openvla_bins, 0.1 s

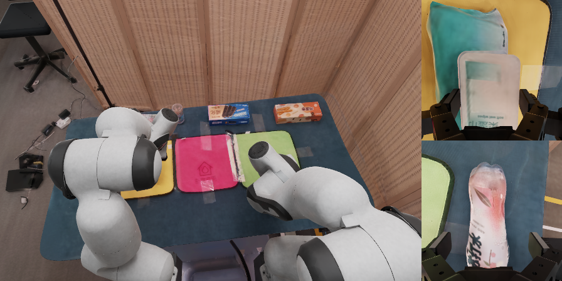R 295 203 1030, 46 53 71, 24 70 -68, 85. L -302 90 1162, -47 56 68, -85 -9 -52, 64. Camera 1101, -2 -52 -85

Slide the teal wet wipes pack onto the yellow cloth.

128 128 128 128 128 128 255 128 129 129 128 128 128 87
